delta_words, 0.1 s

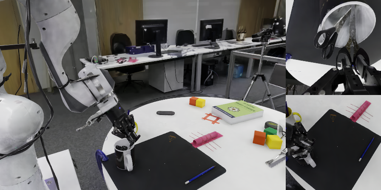R -54 476 690, 51 84 -17, 49 -13 86, 18. Camera 615, -1 37 93, 100 3 0

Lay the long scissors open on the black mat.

R right 9 up 37 near 12 tipleft 1 close 17
